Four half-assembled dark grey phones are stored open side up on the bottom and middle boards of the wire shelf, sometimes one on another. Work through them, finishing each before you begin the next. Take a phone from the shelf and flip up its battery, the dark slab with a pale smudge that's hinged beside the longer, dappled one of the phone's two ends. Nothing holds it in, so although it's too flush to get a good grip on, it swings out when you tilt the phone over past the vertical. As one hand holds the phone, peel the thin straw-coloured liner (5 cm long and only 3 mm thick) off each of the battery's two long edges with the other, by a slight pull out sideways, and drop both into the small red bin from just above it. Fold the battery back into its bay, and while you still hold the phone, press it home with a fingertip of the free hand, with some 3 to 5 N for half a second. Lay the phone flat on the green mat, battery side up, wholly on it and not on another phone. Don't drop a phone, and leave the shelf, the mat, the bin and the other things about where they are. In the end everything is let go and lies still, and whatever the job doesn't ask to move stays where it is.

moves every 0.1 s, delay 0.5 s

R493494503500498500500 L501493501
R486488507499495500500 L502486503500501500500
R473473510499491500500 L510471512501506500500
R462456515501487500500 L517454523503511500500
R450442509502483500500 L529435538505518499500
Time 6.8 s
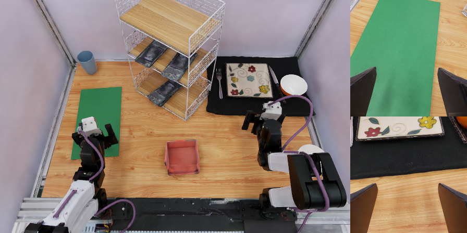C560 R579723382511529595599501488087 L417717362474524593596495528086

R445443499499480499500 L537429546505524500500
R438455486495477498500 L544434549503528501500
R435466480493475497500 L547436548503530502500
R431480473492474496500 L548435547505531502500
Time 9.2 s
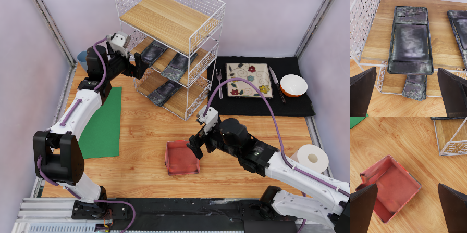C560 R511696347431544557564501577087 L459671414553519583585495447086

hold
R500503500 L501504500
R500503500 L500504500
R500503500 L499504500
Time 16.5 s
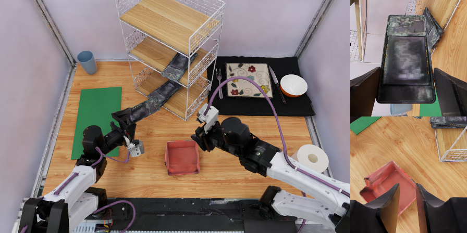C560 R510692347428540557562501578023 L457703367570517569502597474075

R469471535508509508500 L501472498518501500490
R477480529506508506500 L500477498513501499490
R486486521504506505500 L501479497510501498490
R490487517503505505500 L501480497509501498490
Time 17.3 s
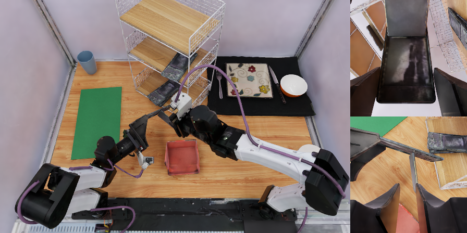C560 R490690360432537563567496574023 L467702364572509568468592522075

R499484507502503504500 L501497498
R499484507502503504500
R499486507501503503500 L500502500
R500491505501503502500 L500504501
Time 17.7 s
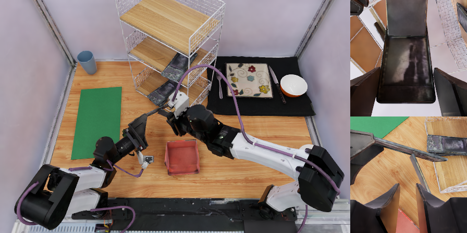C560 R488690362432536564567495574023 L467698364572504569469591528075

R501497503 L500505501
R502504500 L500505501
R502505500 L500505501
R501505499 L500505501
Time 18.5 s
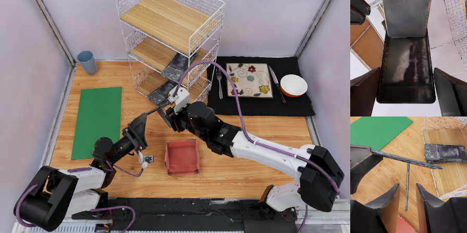C560 R488685364432531567569497572023 L467696363573501568470590531075

R501504499
R501504499
R499509500499499499483
R497513502499499499483
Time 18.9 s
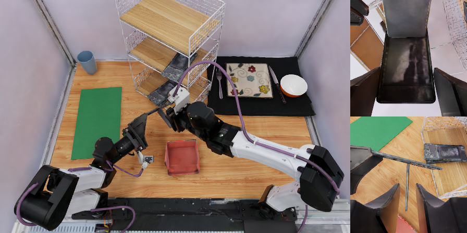C560 R488685364433531567570497572023 L467696363573502568470590530075

R496516502499499499489
R495513501
R495507501
R495503502502499501500
R495502502503499501500
R496504503
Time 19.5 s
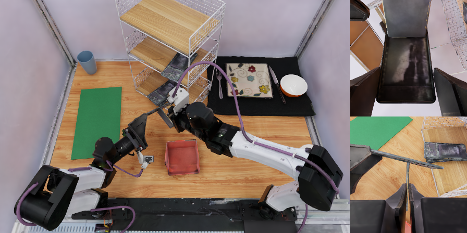C560 R487687364433532567570496572003 L467697363573502568469590530075

R497505503
R498503503
R498502502 L500498500
L500497500
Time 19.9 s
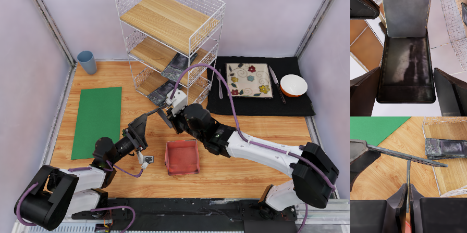C560 R486691364433534566570496572003 L467697363573503568469590530075

L501497500
L501497500
L501497500
L500497500
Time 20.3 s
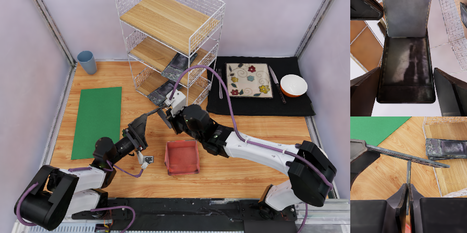C560 R486692365433533567570496572003 L467698364573503568469591529075

L500497500
L500497500
L501497500
L501497500
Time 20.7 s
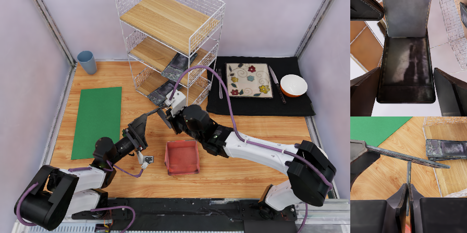C560 R486692365433532567570496572003 L467698364573503568469591529075

L501497500
L500497500
L500497500
R500500499500499499496 L501498500
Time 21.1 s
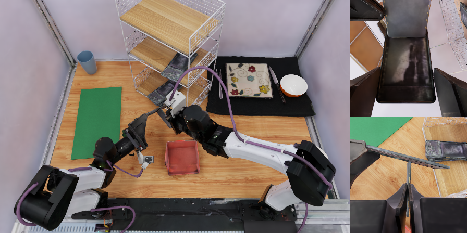C560 R485693365433532567569495572003 L467698364573503568469591529075

L501498500
L501498500
hold
hold
hold
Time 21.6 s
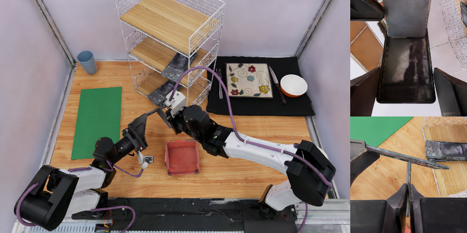C560 R485692365433532567569495572002 L467697364573503568469591529075

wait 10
L500498500
L500498500
L500498500
R501494498 L500498500
R503489496 L500497500
R505482494 L500497500
R507476493 L499498501
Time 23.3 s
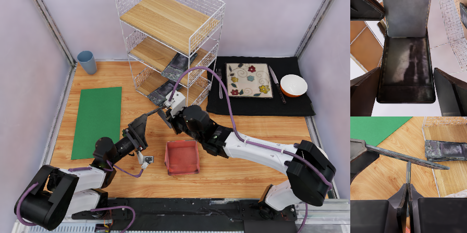C560 R486693365433532567569494572001 L467698363573503568469591529075

R507474493 L498499502
R506474494502501503499 L497502503
R504478496502501503499 L497507503497498501490
R502480498502501503499 L497509504496497501490
R500480499503501504499 L496509505496497501490
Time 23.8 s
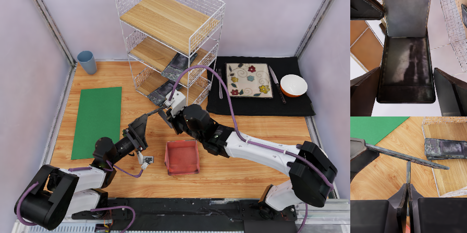C560 R487692365433534566569494572001 L468697363574502567470590531075

R499480500503501505499 L496509504496497501490
R499481501504501505499 L499508502497499501490
R498481501504501505499 L500507501497500501490
R497479502504501506499 L501506500497501501490
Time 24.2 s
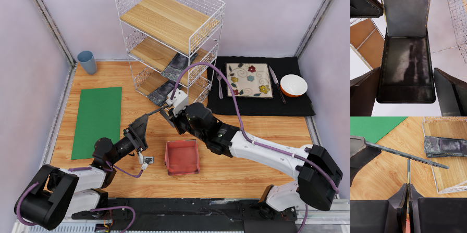C560 R488689363433536565568494573001 L468695362576499565472590534075

R497479502504501506499 L501504499
R497482502504501505499 L501502499
R497487502503501504499 L501498499
R497493502502501503499 L501497499
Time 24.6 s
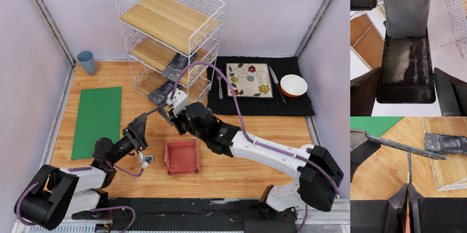C560 R489689362434538565568493573001 L467696363573500568470590532075

R499497502 L501497499
R500499502 L502496499
L502496499
R500502501 L501497499
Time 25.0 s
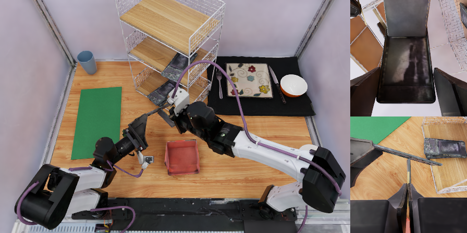C560 R489686362433535565568494573001 L467698364573503568469590529075

R500502500 L501497499
R500502500 L501498499
R500503500 L500498499
R500502500
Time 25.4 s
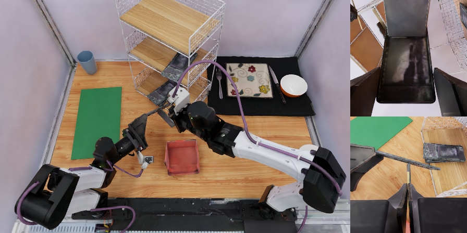C560 R488684363432532566569494573001 L467698364573503568469591529075

R500502500
R500502500
R500502500
R500502500
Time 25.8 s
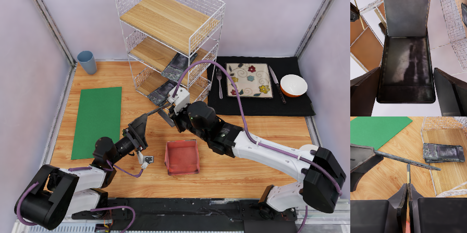C560 R488684363433532567569494572001 L467697363573503568469590530075

R505505495499499498499
R509508489497498497499
R519514478494496494499
R528522467491493491499
R531541457487490487499
R529559452484488483499
R517578456482487481499
R508589459481486480499
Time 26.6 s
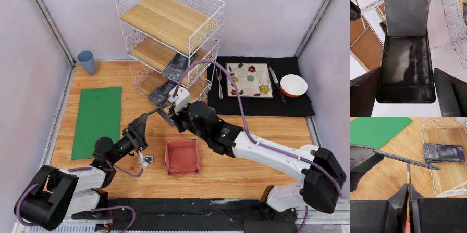C560 R489683362433532567569495572001 L467697363574502568469590530075

R502585465483487482499
R500578470485489485499
R500563475487491488499
R499550479490492491499
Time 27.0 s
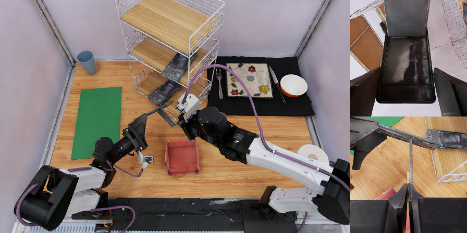C560 R497687354431540561565495576001 L467697363574502568470590530075

R499535484493493494499 L500495500501500498490
R500528486494494496499 L499489499503500495490
R502522488495496497499 L498479499504500490490
R503519490496496497499 L497471498505501486490
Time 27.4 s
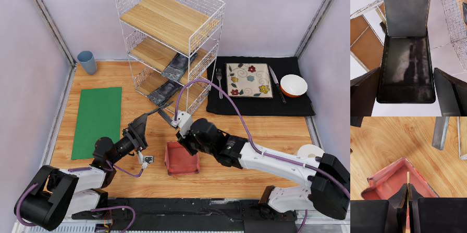C560 R497708345434558547556497583001 L467697363574502568470590530075

R504518490496497497499 L497474498500501483490
R504518490496497497499 L498480498495502482490
R505519490496497496499 L498490500488503480490
R505519490496497496499 L498497501483504479490
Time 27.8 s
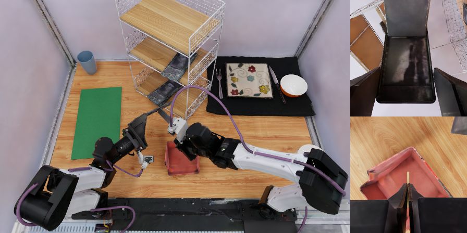C560 R497715343435563542553499585001 L467696363574501568471591530075

R505517491497497496499 L499502501477505475490
R503510494498498498499 L500506501472506473490
R501503498 L502513501466506470490
L503519500461506469490
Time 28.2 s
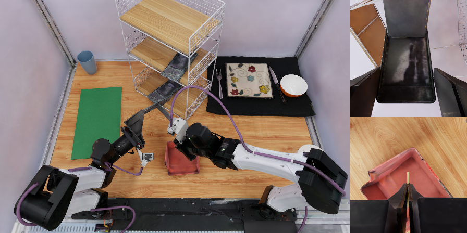C560 R496715343434563542553499585001 L466690363573491567485594530075

L503518500465505473490
L502517500471504478490
L501513500480502486490
L500510501487501492490
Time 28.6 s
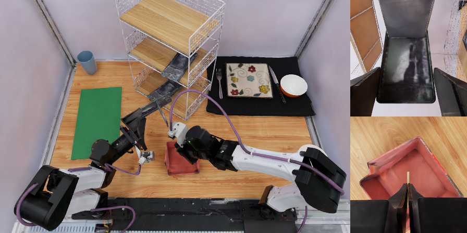C560 R498720340436566538551500586001 L467691363574488566508599509075

L500508501493500496490
L499507501495499499490
L500506501497500500490
L499505501
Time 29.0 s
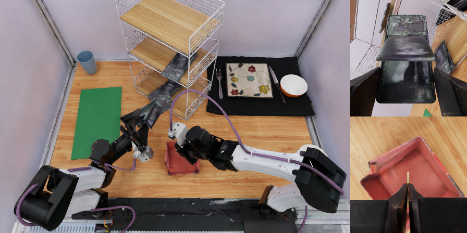C560 R497720340435566538551501586001 L467694363574488566532593480075

L499504501
L500504501
L500504501
L500503501
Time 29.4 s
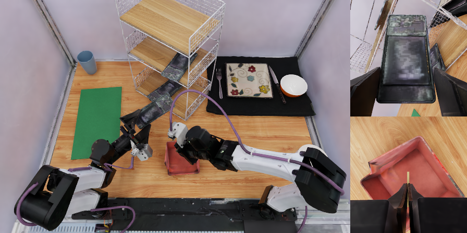C560 R497720340435566538551501586001 L468695363574489566537589474075

L500502500
hold
hold
R499499500500500500522 L501504499492501494490
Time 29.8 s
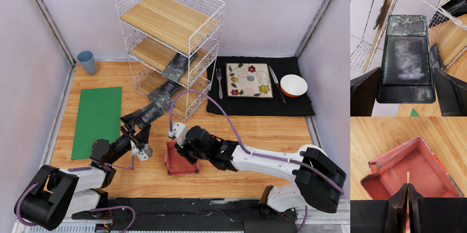C560 R497720340435566538551500586001 L468696363574489566537589473075

R499499500500500500522 L502507498484502487490
R499499500500500500519 L505513495468504475490
L508518492455506465490
L511520488446507458490
L513518486442507454490
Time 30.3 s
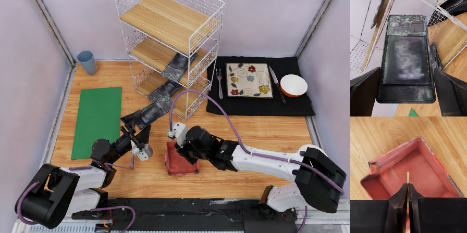C560 R497720340435566538551500586002 L468696363574490567537588472075

L514514483439506452490
L514511482438506451490
L514508482437505451490
L514502482438505450490
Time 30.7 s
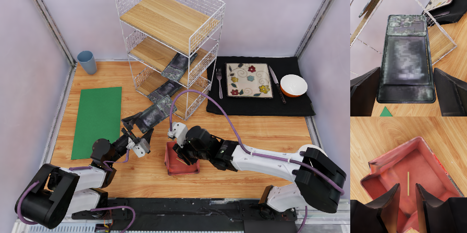C560 R497720340435566538551500586022 L469700362574491567553568450075

R498490504500501499500 L513497483437504450490
R497482508499503499500 L512494484437504450490
R495465515498505498500 L509491486437503450490
R495456519497507496500 L508487489437503450490
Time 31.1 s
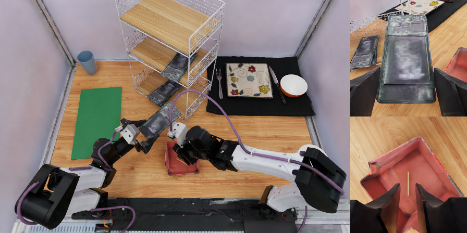C560 R497720340435566538551500586022 L473704358574494567567505426075

R498448523496509494500 L505485492437502450490
R501446526495512492500 L503483494437502450490
R506450525493513490500 L501484498442501454490
R508455524492514489500 L499485500447501458490
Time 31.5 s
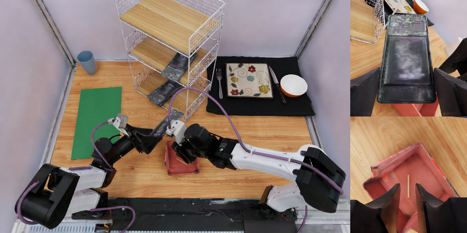C560 R495716341435565538551500586022 L476704354574497567550436442075

R509465523491514488500 L498487502458500466490
R509473523490515487500 L497490502467500473490
R503491530490516487500 L498493501479500483490
R497506536490517487500 L498496501488500490490
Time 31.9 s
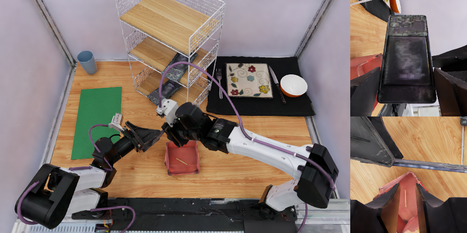C560 R488694350435563542554500584022 L478701351574500567510401489075

R495526538490517487500 L499498500493500495490
R493537537491517487500 L500497500497500497490
R498538528492515489500 L500498499
R501531522494513492500 L500496499
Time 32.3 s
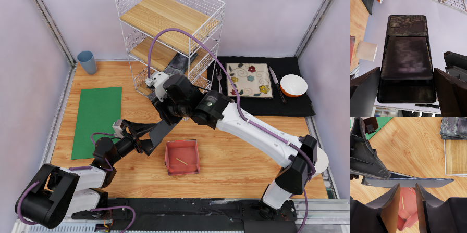C560 R483676359441567546562500578022 L478698351574502567478406527075

R508521512496510494500 L499496500
R511513507498508496500 L499497500
R512508504500507498500 L500498500
R512507503500506498500
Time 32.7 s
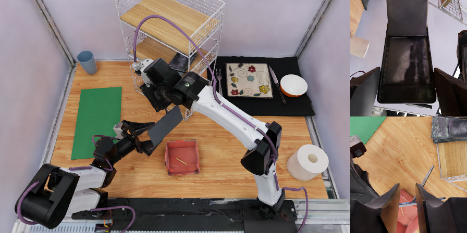C560 R475680371453574548571499571022 L478698352574503567472411535075

R511506502500506498500
R510496503501505500500
R509493503502505501500
R509493503502505501500
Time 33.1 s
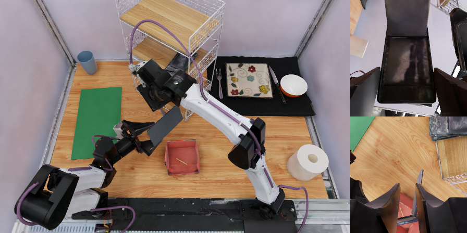C560 R474687375459578547574498567022 L478697352574503567471411535075

R509493503502505501500
R509492502501504501500
R507490502502503501500
R504491501
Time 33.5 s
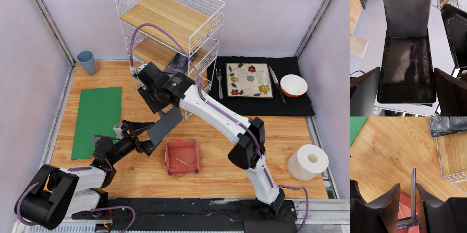C560 R474691375462580547575497566022 L478697352574503567471411535075

R502495500
hold
R499505499
R499505499
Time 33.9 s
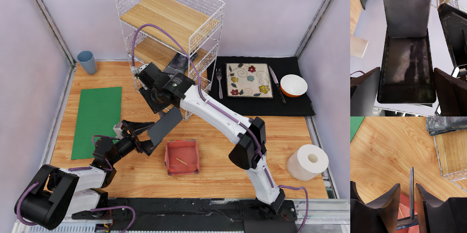C560 R475691375463580548576497565022 L478697352574503567471411535075

R499505499
R499505499
R499504499
R499504499
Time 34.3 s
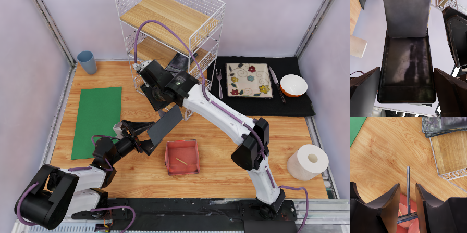C560 R477688376463578550578497563022 L478697352574502567471411535075

R499504499
R499504499
R499504499
R499503500
R499503500
R501507499499500500484
R502511498499500499484
R503512497499500500489
R502502497
R501494498502500504500
R501491497502500504500 L499496499
R502493496501501504500 L499496499
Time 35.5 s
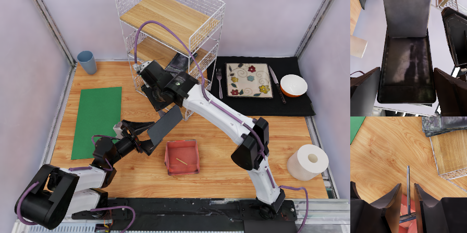C560 R477690375464579550578496563011 L478697352574502567471411535075

R503495496501501504500 L500496499
R503496495500501503500 L500496499
R503496495 L500496499
R503496495 L499496499
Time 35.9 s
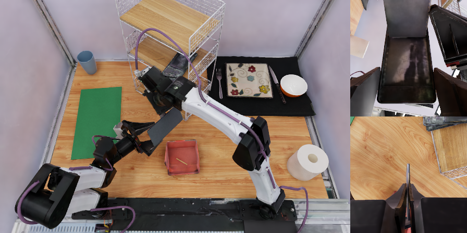C560 R478695375466580548578496563003 L478698352574504567472411536075

R503496496 L500496499
R503496496 L500496499
R503496495 L500496499
R503496495 L500497500
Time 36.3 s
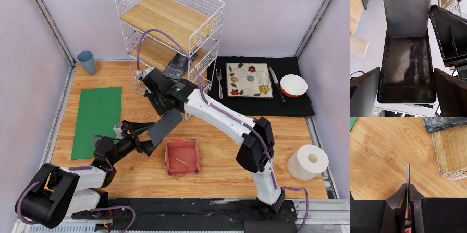C560 R478695375464579550578496563003 L478698352574504567472411536075

R503497496 L500497499
R503499496
R502500497
R501500497
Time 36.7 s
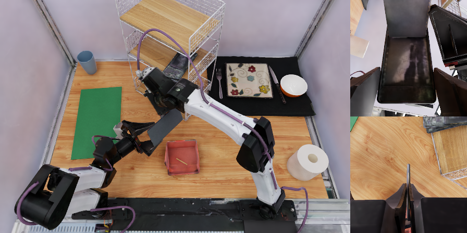C560 R478695375464579550578497562003 L478698352574504567472411536075

R501501497
R501501497
R501501498
R501501498
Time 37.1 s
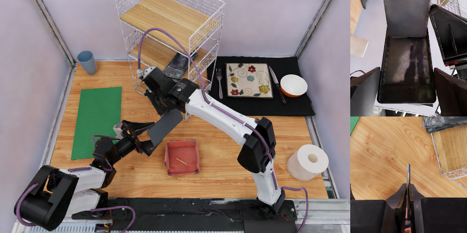C560 R478694375463578550579497562003 L478697351574503567472411535075

R501501498
R501501498
R502501499
hold
hold
R501500499500500500496
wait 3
R500503500 L500501502
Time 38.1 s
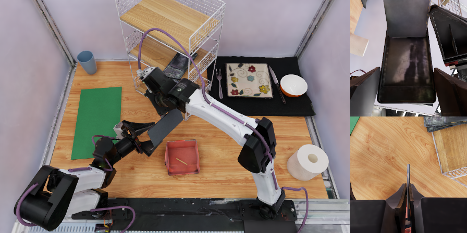C560 R479694374463579550578498562003 L478697351575503566472411536075

R500503500 L499501502
R500503500 L499501502
R500503500 L499501502
R500502500 L499501502
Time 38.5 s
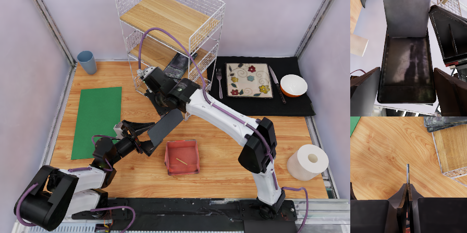C560 R479694374463578550578498562001 L478697351575502566472411535075

R500503500 L500501502
R500503500 L500501502
R500502500 L499501502
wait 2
R498495502500498500499
